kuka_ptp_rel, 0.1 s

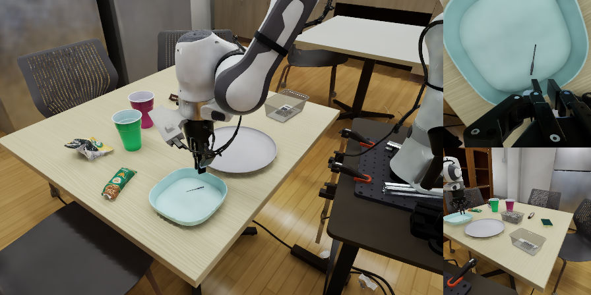R joints 28 30 -3 -120 -1 151 151, 533 244 77, 2 -1 -100, 80 -60 3, 16. Camera 215 790 583, 35 -74 -58, -91 -42 -1

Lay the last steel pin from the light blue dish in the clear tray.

PTP_REL {A1 0.88, A2 0.69, A3 -0.78, A4 0.29, A5 1.01, A6 0.30, A7 0.24}
GRIP(15.2)
